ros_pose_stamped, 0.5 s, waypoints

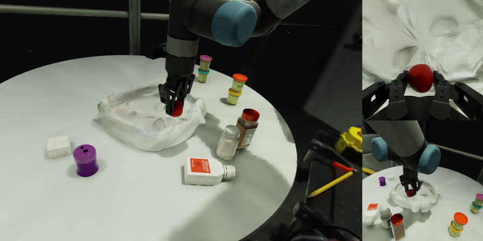R 588 22 69, 0 0 -100, 0 -100 0, 40. Camera 299 457 383, 42 -70 -57, -80 -58 12
pose: {position: {x: 0.5883, y: 0.0217, z: 0.0692}, orientation: {x: -1.000, y: 0.001, z: 0.002, w: 0.000}}
gripper: {position: 0.0403}

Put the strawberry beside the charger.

pose: {position: {x: 0.5819, y: 0.0595, z: 0.1130}, orientation: {x: -1.000, y: 0.001, z: 0.002, w: 0.000}}
gripper: {position: 0.0004}
